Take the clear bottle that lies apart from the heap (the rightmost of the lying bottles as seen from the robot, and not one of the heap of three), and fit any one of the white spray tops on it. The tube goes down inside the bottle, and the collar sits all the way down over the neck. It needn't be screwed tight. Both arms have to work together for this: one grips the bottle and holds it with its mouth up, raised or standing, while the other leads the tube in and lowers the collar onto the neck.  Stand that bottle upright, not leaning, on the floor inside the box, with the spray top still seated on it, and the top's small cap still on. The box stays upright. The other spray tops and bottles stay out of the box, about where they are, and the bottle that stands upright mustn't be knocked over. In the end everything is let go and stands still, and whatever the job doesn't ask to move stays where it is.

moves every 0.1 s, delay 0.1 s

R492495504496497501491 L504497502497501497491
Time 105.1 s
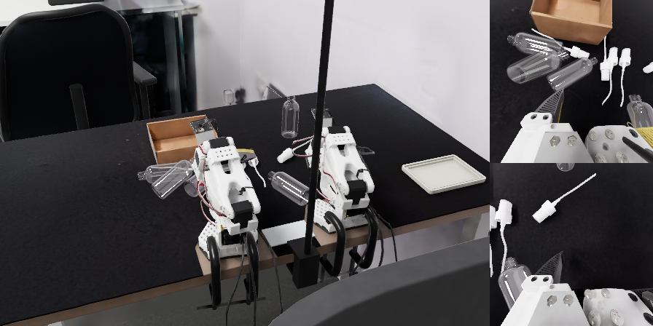C533 R539656483490585552598499519113 L480648463481582554590492543114

R483489507491495503491 L507493504495501494491
R476486509487495503482 L509491506494501493484
R473486511487495502487 L510491506494500493489
R469488512486496500476 L510493506494500494484
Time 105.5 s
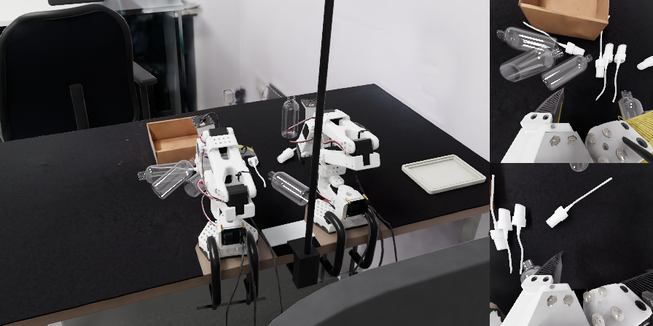C533 R532652485486591538597504525098 L483646464489588547590489542100

R466491513485498499482 L509494507494500495489
R476494509491499499489 L505496505496499496493
R476497507490501498481 L505496505496499497488
R471500507487503496483 L507496506494499496490
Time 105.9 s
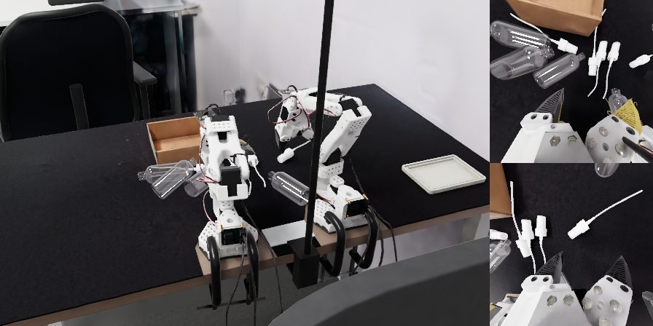C533 R521649490487597521596507526075 L486644465495592539589486543086

R475500507491501496489 L506497505495500497493
R479500505493502496485 L506497505496499497488
R479502504492503496487 L507498505495499497489
R480502504494502496491 L506498504495499498492
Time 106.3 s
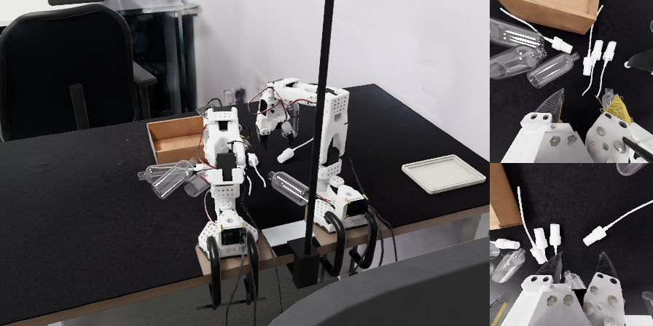C533 R512650493493599507597505522054 L489643467499594533588486545072

R486501503496502497500 L504498503496499498500
R489501502497502498489 L503499503497499499490
R490502500497502498490 L504499503497499499490
R490502500497502498493 L504499503497498499493
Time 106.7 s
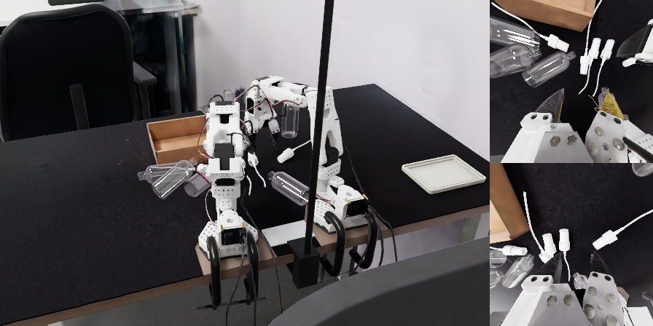C533 R507651494497600501598502519043 L491642468500596528588486546063

R491501500498502498500 L503499503497498499500
R492502500498501498500 L503500502497499499500
R492502500498501498500 L503500503497499499500
R492501499498501498500 L503500502497499499500
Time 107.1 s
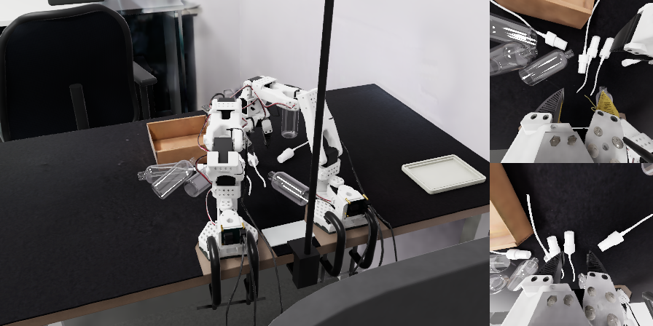C533 R504651495500600498599500517039 L492642469501597524587487547059

R494500499 L502499502
R497500499
R499500498
R499501498
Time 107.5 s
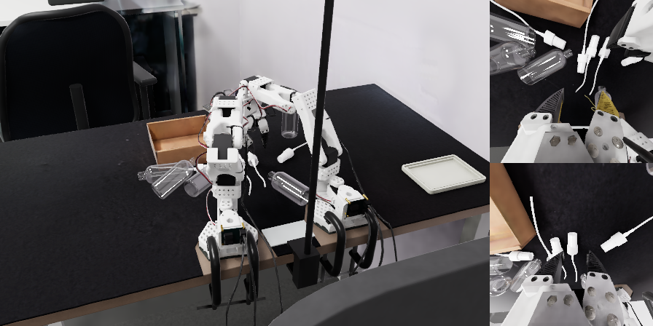C533 R503652495501600497599499517039 L492642469502597523587487548059

R499500498
R499500498
R499500498
hold
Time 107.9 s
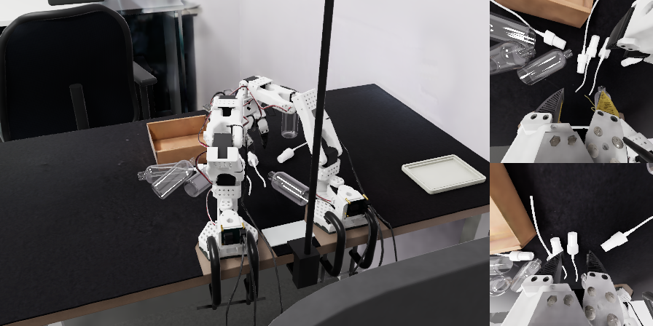C533 R503651495501600497599499516039 L492642469502597522587487548059

hold
hold
R499507498498503498500
R498512497496505496500
R498512497496505496500
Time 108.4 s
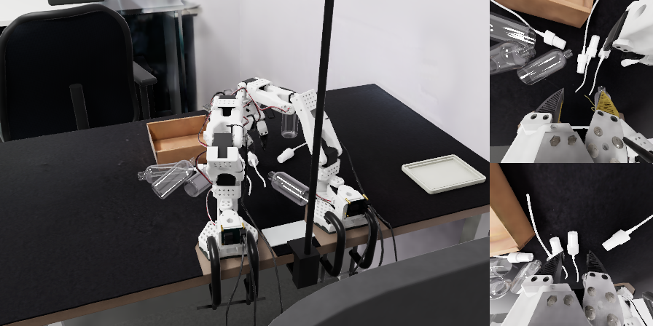C533 R503653494504600494599497513039 L492642469502597522587488548059

R498509499498502498500
R499507500
R499506501499500499500
R499506501
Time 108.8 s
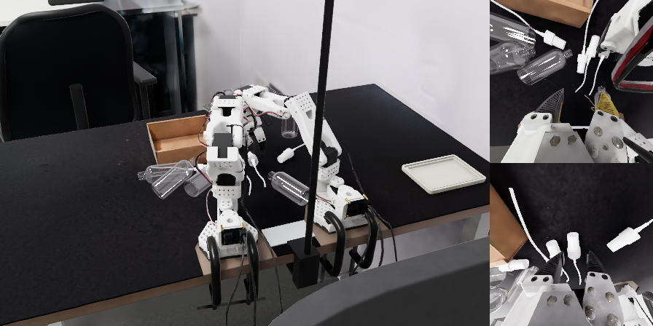C533 R502657493508599490599493511039 L492642469502597522587488548059

R499506501
R499506501500500500500
R499505501
R500503500500500500471
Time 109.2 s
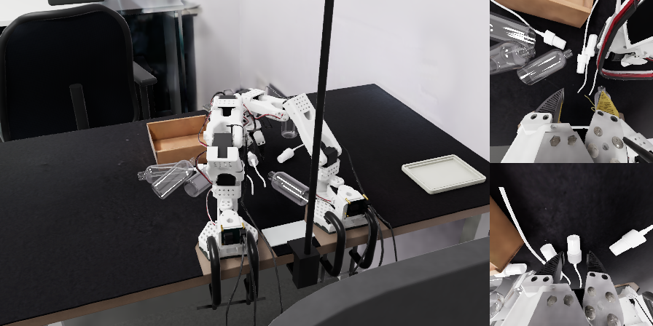C533 R503660493510599488599492511039 L492642469502597522587488548059

R499500501501500501471
R499500501501500501480
R499500501501500501490
R499500501501500501490
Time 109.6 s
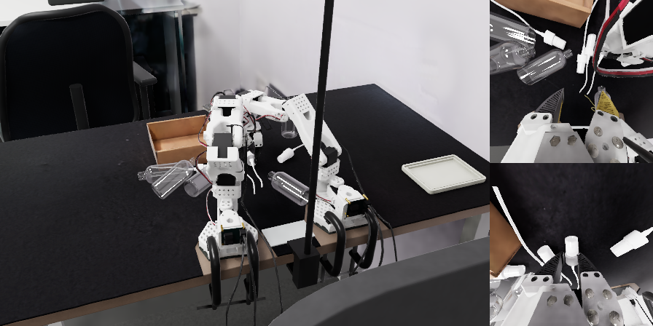C533 R502660493510599488599492511021 L492642469502597522587488548059

R499501501500500500490
R500501500
hold
hold
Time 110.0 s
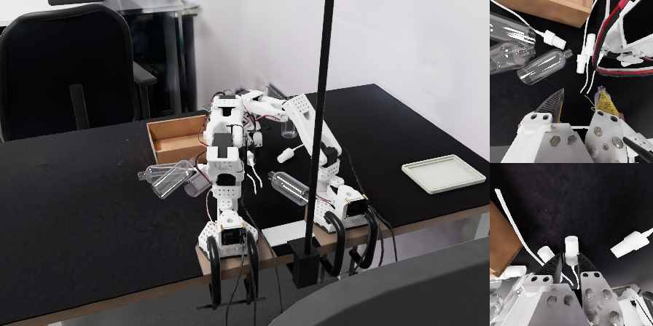C533 R502660493509599489599492511021 L492642469502597522587488548059

hold
R500494500501500501490
R500489500
R501484499504500503490
R502479499505500505490
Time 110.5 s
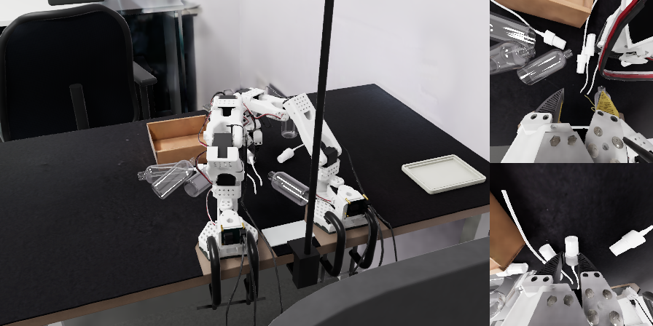C533 R502658493508599490599493511021 L492642469502597522587488548059

R506473499508501508490
R509469500510502510490
R519471503511502510490
R526476505511503508490
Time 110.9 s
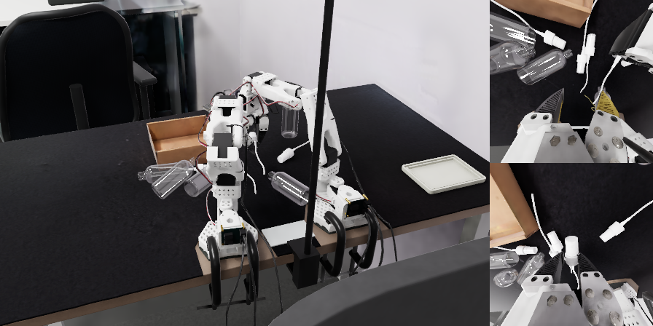C533 R504646492496600502599504510021 L492642469502597522587488548059

R523483505508503505490
R523484505508503505490 L506501500498499499500
R528482506511503505490 L512501500497499498500
R526483505511504504490 L512500500497500498500
